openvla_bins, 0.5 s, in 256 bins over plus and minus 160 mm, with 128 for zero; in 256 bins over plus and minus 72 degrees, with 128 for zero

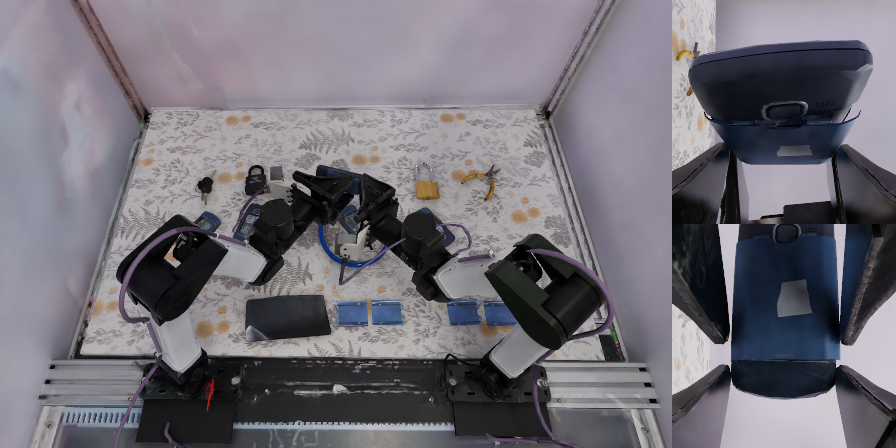R 57 -70 929, -69 -59 42, 0 -57 -82, 57. L 21 -77 933, 59 -70 39, -1 -49 -87, 58. Camera 950, -2 -50 -86

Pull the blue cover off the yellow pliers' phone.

130 127 129 125 128 129 46 129 127 128 130 128 128 52
